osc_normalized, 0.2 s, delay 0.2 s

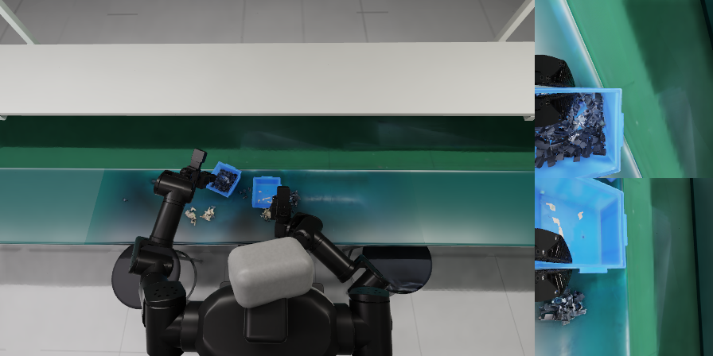R 488 -36 88, 71 3 -70, -1 -100 -5, 5. L 593 267 84, 50 -25 -83, -42 -91 1, 5. Camera 33 -15 1297, 41 2 -91, 1 -100 -2

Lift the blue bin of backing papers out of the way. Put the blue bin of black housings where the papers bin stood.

[-0.147, -0.010, 0.004, 0.000, 0.000, 0.000, 1.00, 0.010, -0.162, -0.004, 0.007, 0.011, 0.113, 1.00]
